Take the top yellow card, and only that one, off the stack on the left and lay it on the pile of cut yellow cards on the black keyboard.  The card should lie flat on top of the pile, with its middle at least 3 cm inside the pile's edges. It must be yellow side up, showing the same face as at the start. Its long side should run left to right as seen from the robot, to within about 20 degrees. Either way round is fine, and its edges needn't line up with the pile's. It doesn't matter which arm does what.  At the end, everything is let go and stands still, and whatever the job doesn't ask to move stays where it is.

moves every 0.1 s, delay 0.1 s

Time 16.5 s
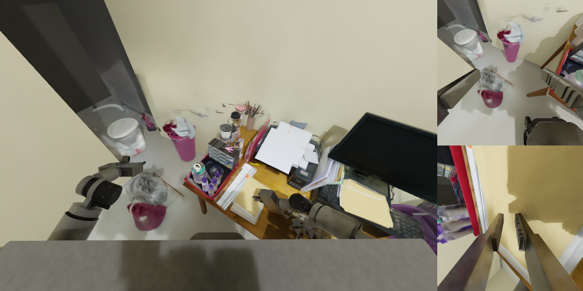C550 R557721333442570541558571460014e618628257 L396663358499567574600500501078e389633243 E500550

R505501496
R505500496
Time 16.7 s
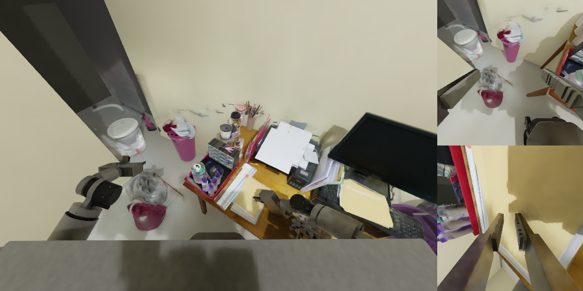C550 R557721332442570541558571460014e619628256 L396663358499567574600500501078e389633243 E500550

R506500497
R506501496
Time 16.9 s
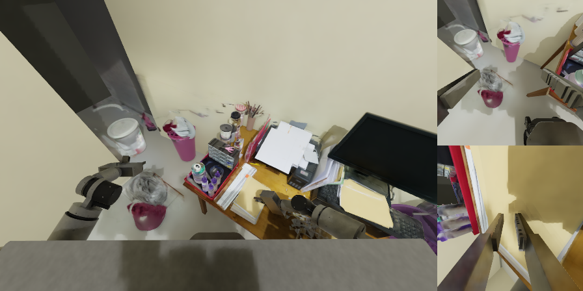C550 R558721331442570541558571460014e620628255 L396663358499567574600500501078e389633243 E500550

R505501496
R505501496
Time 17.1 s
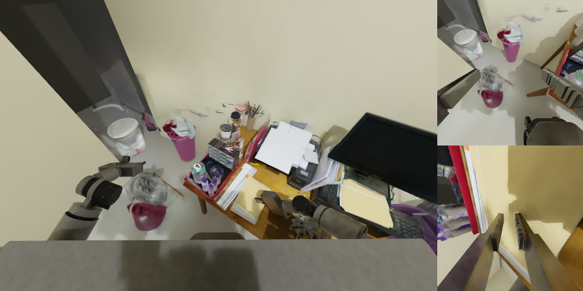C550 R559721330442570541558571460014e621628254 L396663358499567574600500501078e389633243 E500550

R505500497
R503500498
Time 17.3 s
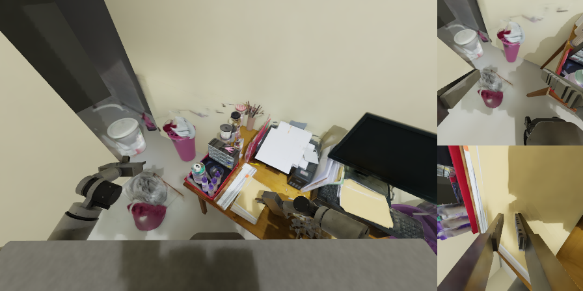C550 R560721330442570541558571460014e622628254 L396663358499567574600500501078e389633243 E500550

R501501499
hold
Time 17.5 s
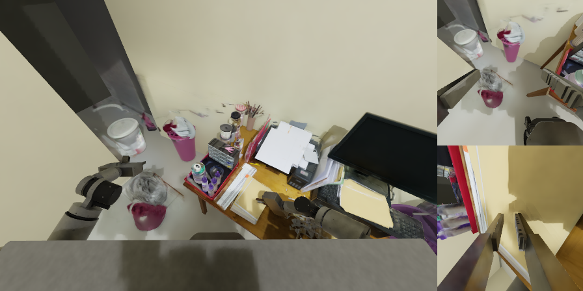C550 R561722329442570541558571460014e622628254 L396663358499567574600500501078e389633243 E500550

hold
hold
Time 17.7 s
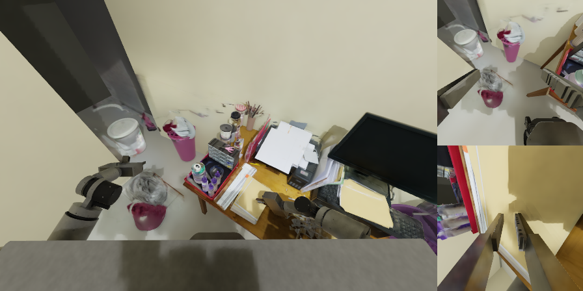C550 R561722329442570541558571460014e622628254 L396663358499567574600500501078e389633243 E500550

hold
R502500499
R504500498
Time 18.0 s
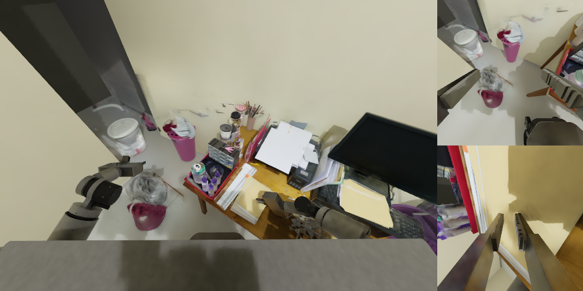C550 R561721329442570541558571460014e622628253 L396663358499567574600500501078e389633243 E500550

R504500497
R504500497
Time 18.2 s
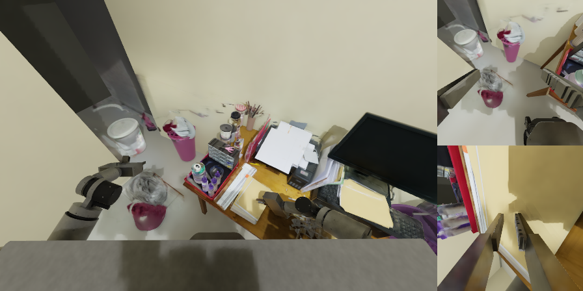C550 R562721329442570541558571460014e623628253 L396663358499567574600500501078e389633243 E500550

R505498497
R505495497
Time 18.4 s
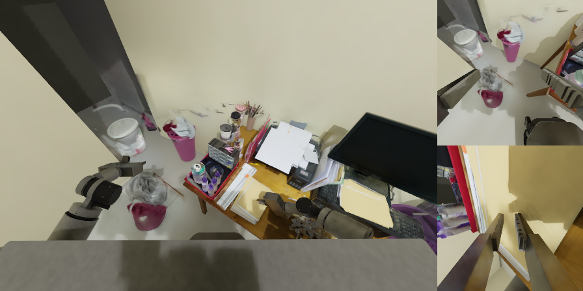C550 R563721328442570541558571460014e624627252 L396663358499567574600500501078e389633243 E500550

R513491490
R520488484
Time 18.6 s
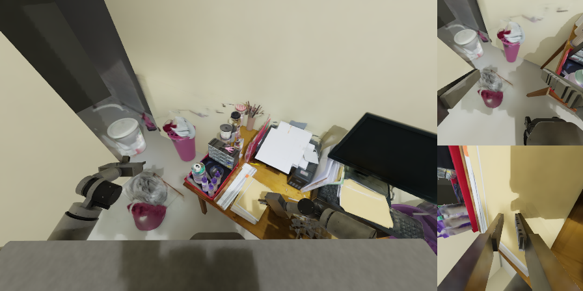C550 R565719327441570541557571459014e628627249 L396663358499567574600500501078e389633243 E500550

R526494472500503500500
R527499461500506500500
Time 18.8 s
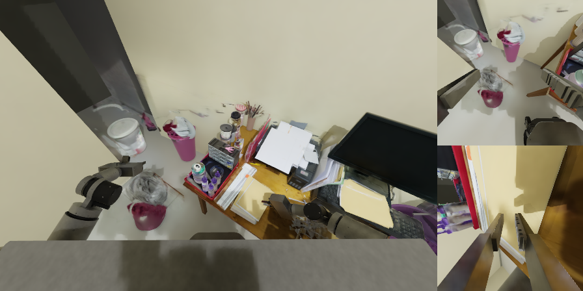C550 R570717321442570542556571459014e633626243 L396663358499567574600500501078e389633243 E500550

R519506468500506499500
R509511479500504499500
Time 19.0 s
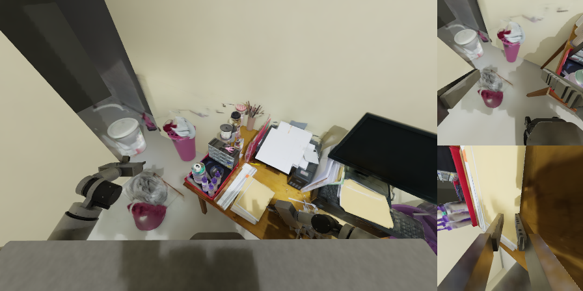C550 R575718313445571544555571456014e636625236 L396663359499567574600500501078e389633243 E500550

R498512495
R492512506
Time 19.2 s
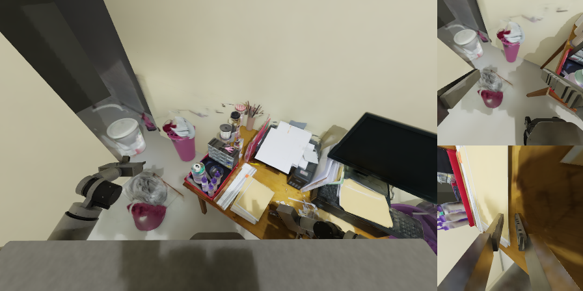C550 R575720312445571545555571455014e636625235 L396663358499567574600500501078e389633243 E500550

R493506506
R497501502e503499507
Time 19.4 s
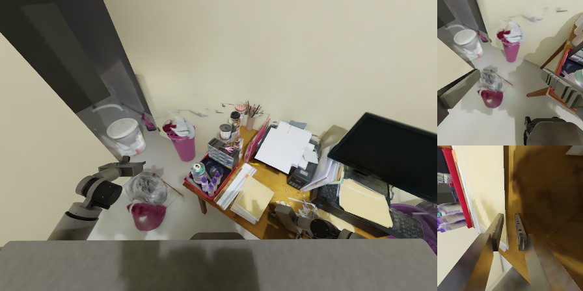C550 R573722314445571545554571455014e634626237 L396663358499567574600500501078e389633243 E500550

Re505498505
hold
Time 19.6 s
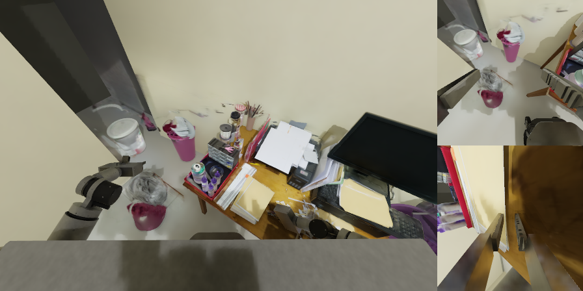C550 R573722313446571545554571455014e635626238 L396663358499567574600500501078e389633243 E500550

hold
hold
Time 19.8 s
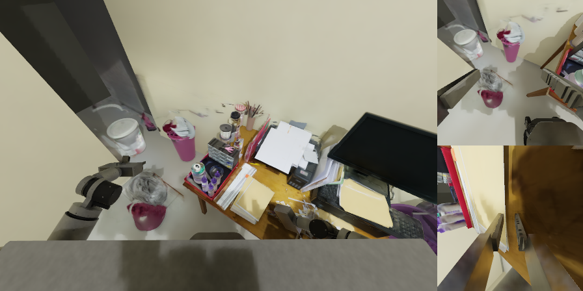C550 R573722313446571545555571455014e635626238 L396663358499567574600500501078e389633243 E500550

R495504504
R490508508
R488506509
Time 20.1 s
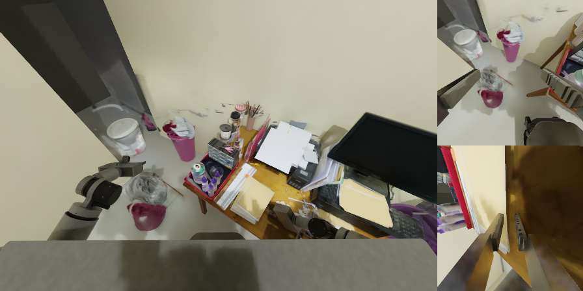C550 R572723315446571545555571455014e634626239 L396663358499567574600500501078e389633243 E500550

R489503509
R492502506
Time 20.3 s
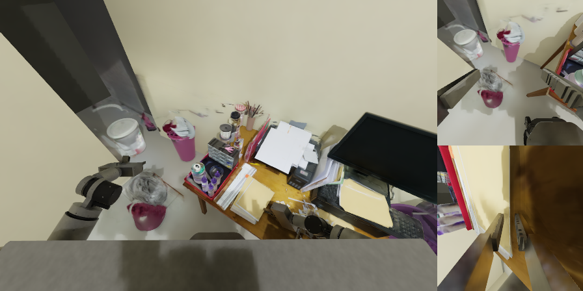C550 R569724317445571545554571455014e631627242 L396663358499567574600500501078e389633243 E500550

R500500500
R500500500
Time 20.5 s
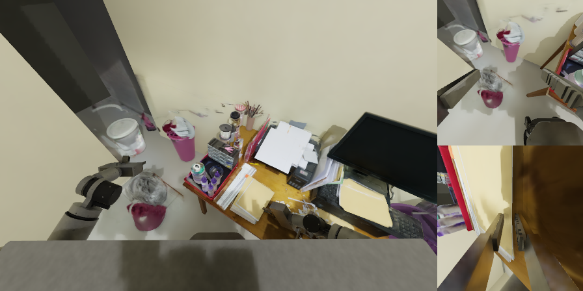C550 R569724317445570546553571454014e630627242 L396663358499567574600500501078e389633243 E500550

R502501494
R503499495
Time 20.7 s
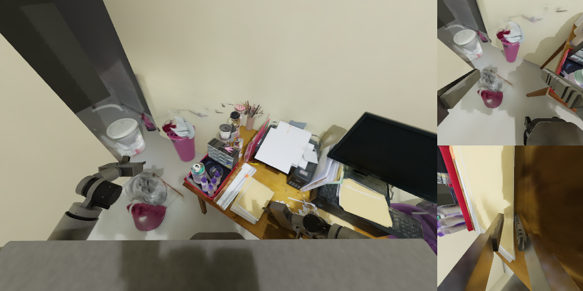C550 R569724316445570545554571455014e631627242 L396663358499567574600500501078e389633243 E500550

R502500498e502499500
R499500501
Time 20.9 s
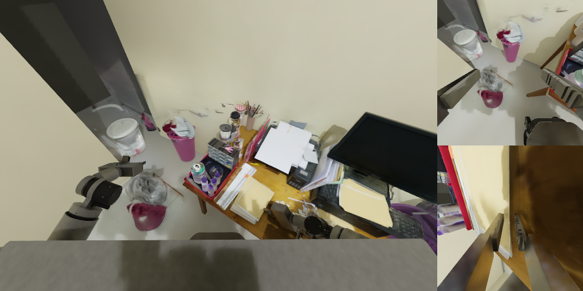C550 R570724316445571545554571455014e631627241 L396663358499567574600500501078e389633243 E500550

R498500502
R498500502
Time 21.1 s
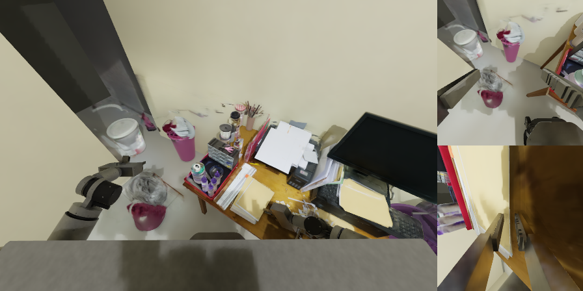C550 R570724316446571545554571454014e631627241 L396663358499567574600500501078e389633243 E500550

hold
hold
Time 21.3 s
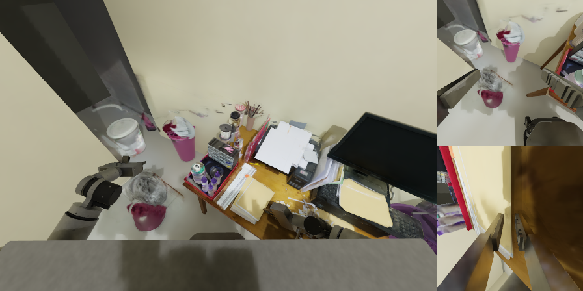C550 R569724316445571545554571455014e631627241 L396663358499567574600500501078e389633243 E500550

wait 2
R499500500
R499499500
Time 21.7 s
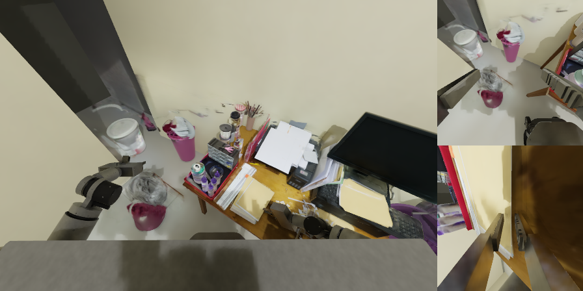C550 R569724316446571545554571454014e631627241 L396663358499567574600500501078e389633243 E500550

R499500501
R498500502
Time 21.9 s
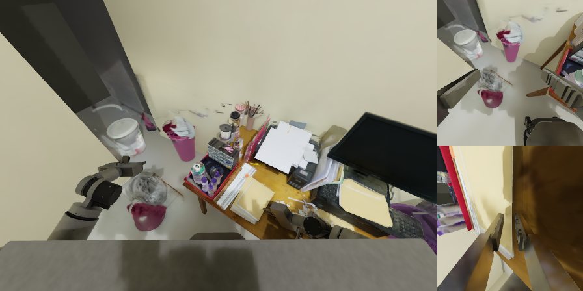C550 R569724316446571545554571455014e631627241 L396663358499567574600500501078e389633243 E500550

R498500502
hold
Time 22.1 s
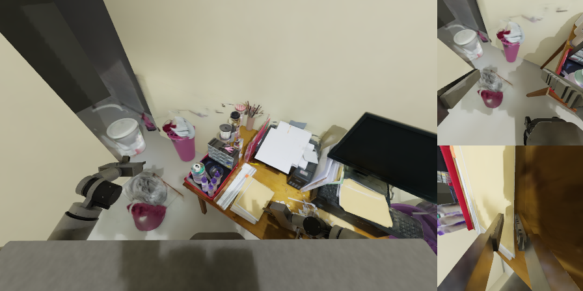C550 R569723317445570545554571455014e631627241 L396663358499567574600500501078e389633243 E500550

hold
hold
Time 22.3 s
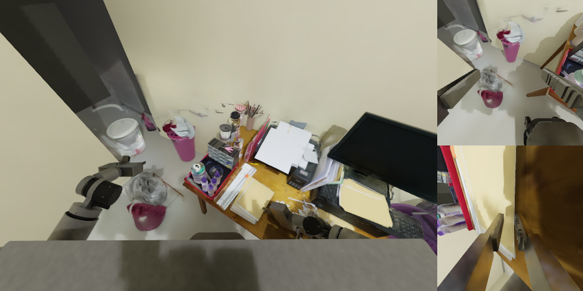C550 R569723317445570545554571455014e631627241 L396663358499567574600500501078e389633243 E500550

hold
R500501500
R500502500
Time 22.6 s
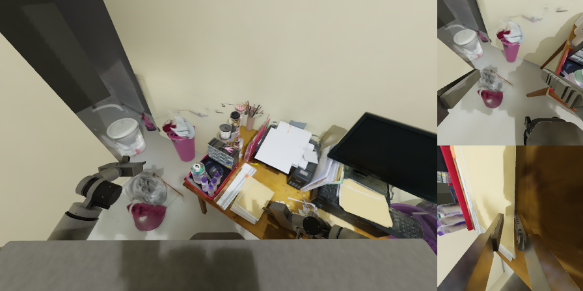C550 R569724317445571545554571455014e631627241 L396663358499567574600500501078e389633243 E500550

R499501500
R498501501
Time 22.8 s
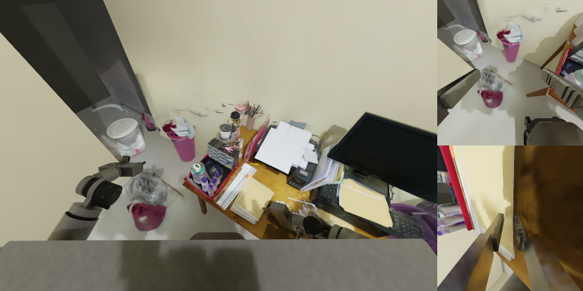C550 R569724317445571545554571455014e631627242 L396663358499567574600500501078e389633243 E500550

R498501502
R498500502e503498507
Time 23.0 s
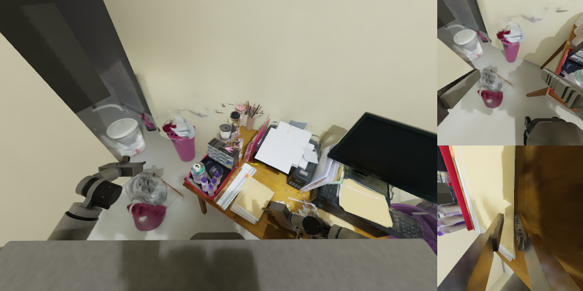C550 R568724317445571545554571455014e631627242 L396663358499567574600500501078e389633243 E500550

Re503498506
hold
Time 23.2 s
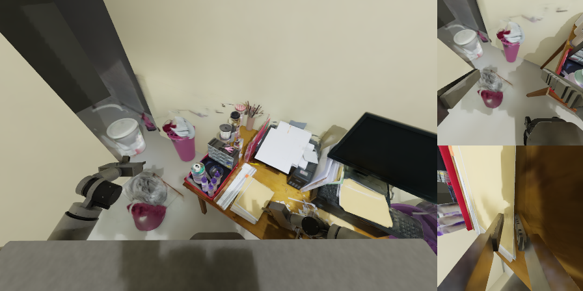C550 R568724317445571545554571455014e631627243 L396663358499567574600500501078e389633243 E500550

hold
hold
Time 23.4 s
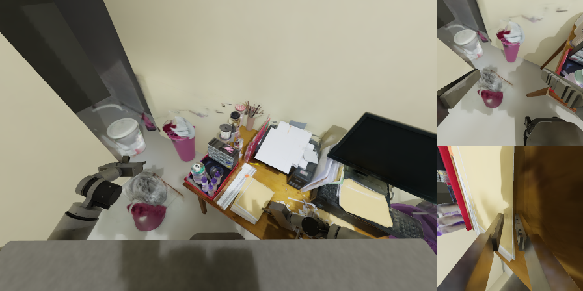C550 R568724317446571545554570454014e631627243 L396663358499567574600500501078e389633243 E500550

R499501501
R498500501
R498500501
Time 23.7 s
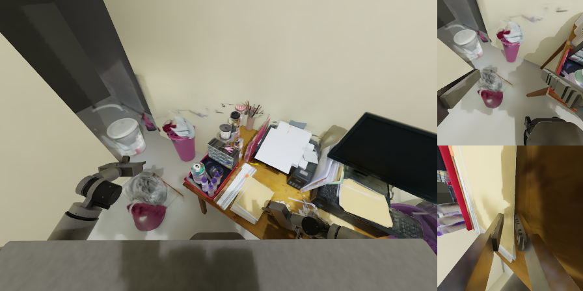C550 R568724317445571545554571455014e631627243 L396663358499567574600500501078e389633243 E500550

R498500502
hold
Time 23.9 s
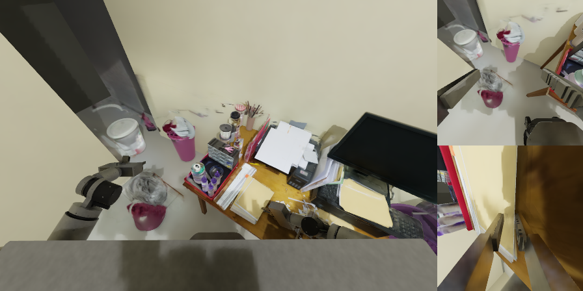C550 R567724317445571545554571455014e631627243 L396663358499567574600500501078e389633243 E500550

hold
hold
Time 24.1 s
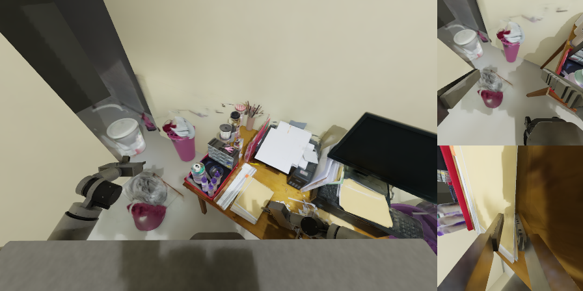C550 R567724318445571545554571455014e631627244 L396663358499567574600500501078e389633243 E500550

hold
R499501500
R498502501
R498502502
R498501502
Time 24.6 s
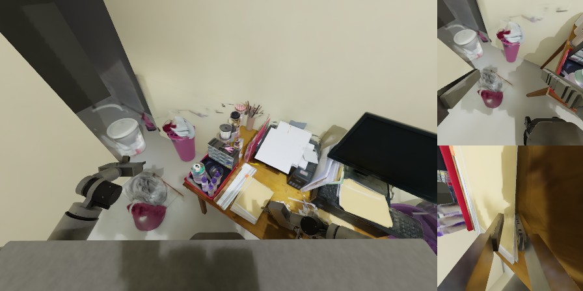C550 R567724318445571545554571455014e630627244 L396663358499567574600500501078e389633243 E500550

hold
hold
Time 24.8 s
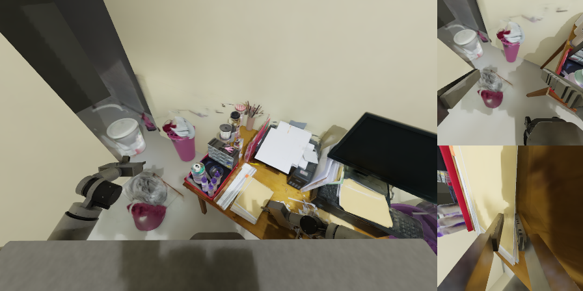C550 R567724318445571545554571455014e630627244 L396663358499567574600500501078e389633243 E500550

hold
hold
R500500500499500500485
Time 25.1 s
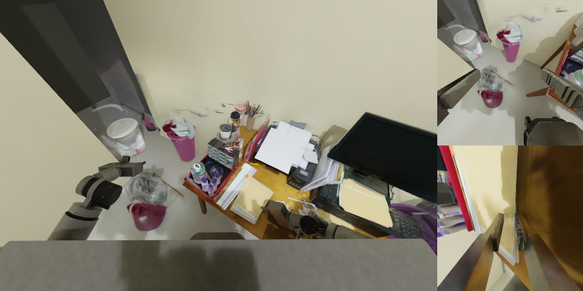C550 R566724318445571545554571455014e630627244 L396663358499567574600500501078e389633243 E500550

R500500500499500500485
R500497500500500500494
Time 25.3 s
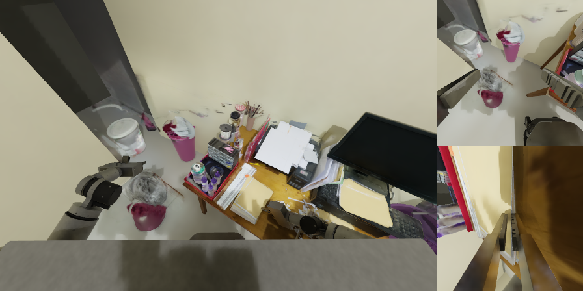C550 R567724318446571545554570454005e630627244 L396663358499567574600500501078e389633243 E500550

R500495500500500500494
R499492500500499500494
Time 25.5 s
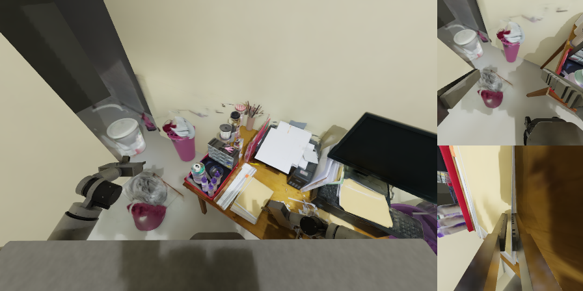C550 R567723318446571545554571454005e630627243 L396663358499567574600500501078e389633243 E500550

R499489500
R500489501
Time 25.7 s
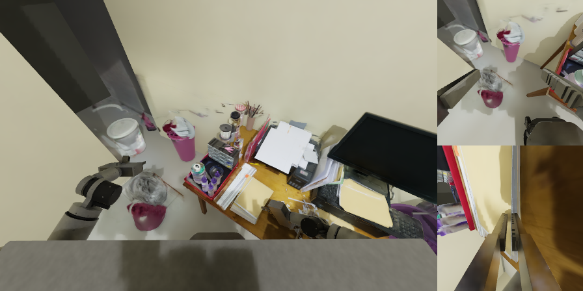C550 R566721318445571545554571455005e630627241 L396663358499567574600500501078e389633243 E500550

R500490501
R500495500
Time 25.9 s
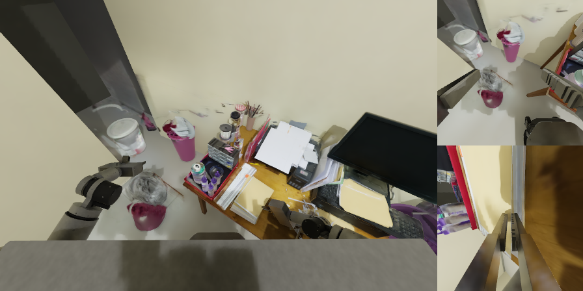C550 R566719319445571545554571455005e630627240 L396663358499567574600500501078e389633243 E500550

hold
hold
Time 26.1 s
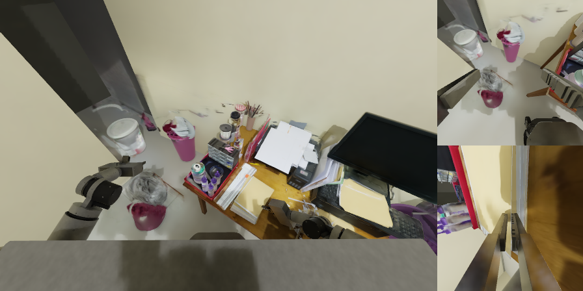C550 R566718318445571545554571455005e630627239 L396663358499567574600500501078e389633243 E500550

hold
R500484501
R499468501
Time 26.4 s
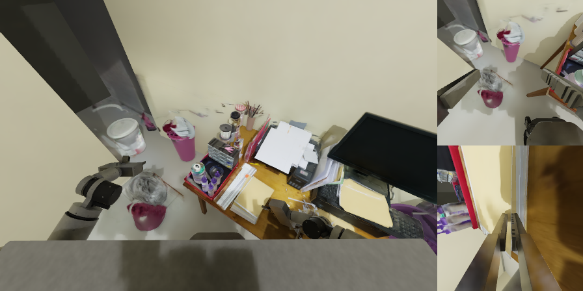C550 R566715319445571544554571454005e631627237 L396663358499567574600500501078e389633243 E500550

R503463498
R507463496500501499495
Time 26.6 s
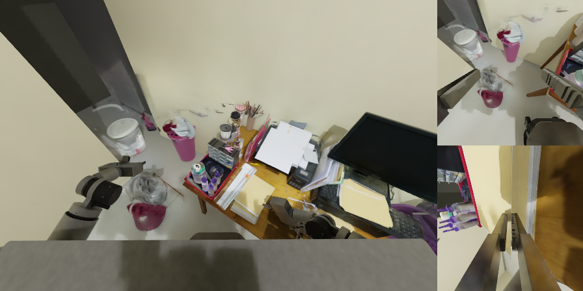C550 R566709319445570544554571455005e631627233 L396663358499567574600500501078e389633243 E500550

R519464487500506499495
R529464479500509499495
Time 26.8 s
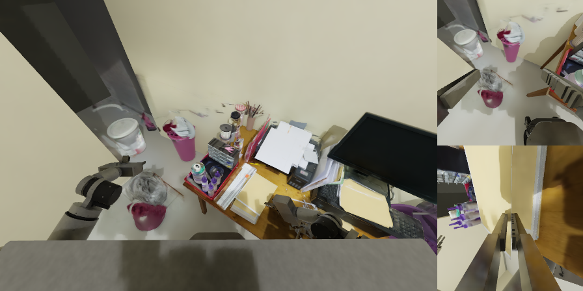C550 R567701317446570546553571453005e633626227 L396663358499567574600500501078e389633243 E500550

R538474470500513499495
R541482466500517500495
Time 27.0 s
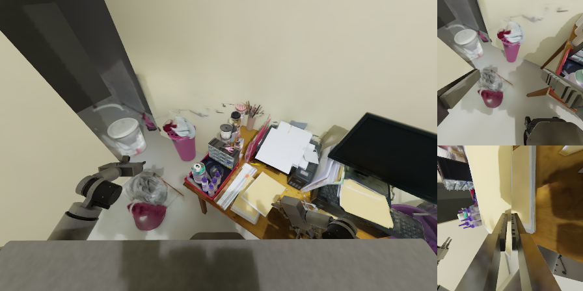C550 R577692311451570552548571448005e634623213 L396663358499567574600500501078e389633243 E500550

R543488461500520500495
R545492458500521500495
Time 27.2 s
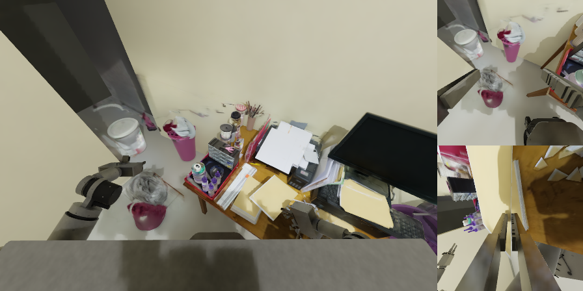C550 R584690305457571556542571443005e632620203 L396663358499567574600500501078e389633243 E500550

R546494458500522500495
R546493460500522500495e466468448
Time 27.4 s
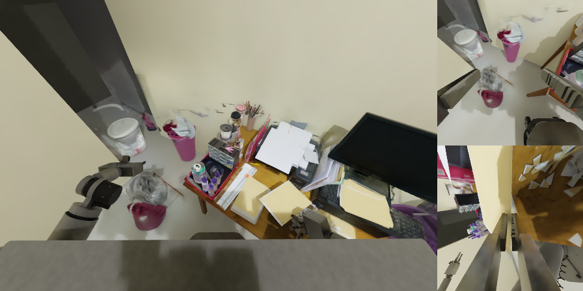C550 R596688294469570564530571437005e625612187 L396663358499567574600500501078e389633243 E500550

R549493464500522500495
R552493468500522500495
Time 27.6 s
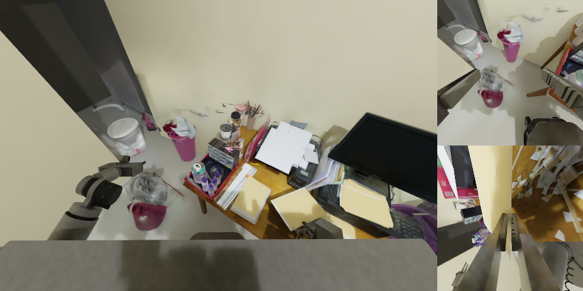C550 R603687289477570567522571433005e620607180 L396663358499567574600500501078e389633243 E500550

R555492475501522500495
R557492479501521500495
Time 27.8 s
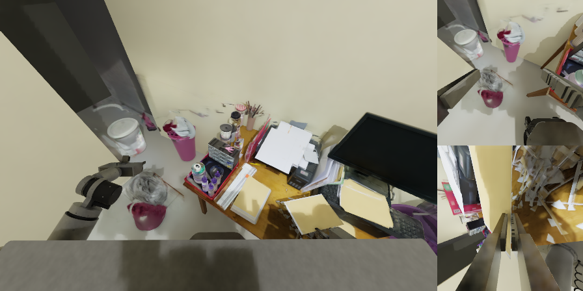C550 R615685282488570571511572431004e615602174 L396663358499567574600500501078e389633243 E500550

R558493483501521500495
R559493486500521500495
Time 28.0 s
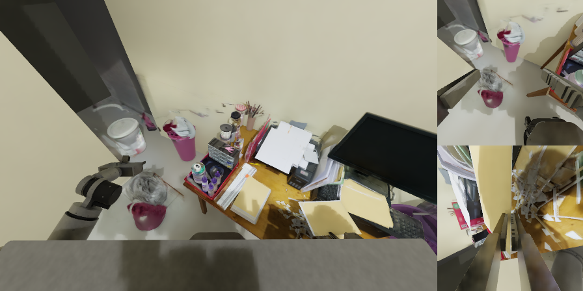C550 R630683277502569572498572431004e610600171 L396663358499567574600500501078e389633243 E500550

R557495494500521500495
R554497501501521500495
